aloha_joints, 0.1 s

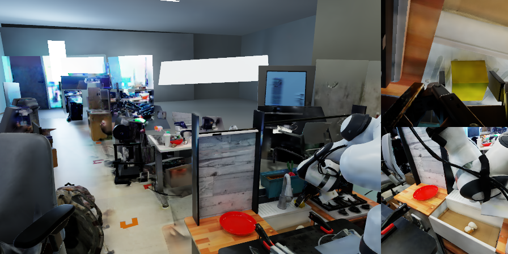R joints -49 76 23 -80 2 166 -66, 660 -327 12, 41 15 -90, -34 94 0, 58. Camera -349 609 747, 94 -27 -23, -27 -96 0
[-0.859, 1.323, 0.407, -1.391, 0.032, 2.897, -1.159, 0.66]

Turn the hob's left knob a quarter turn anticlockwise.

[-0.861, 1.308, 0.408, -1.411, 0.033, 2.903, -1.157, 0.66]
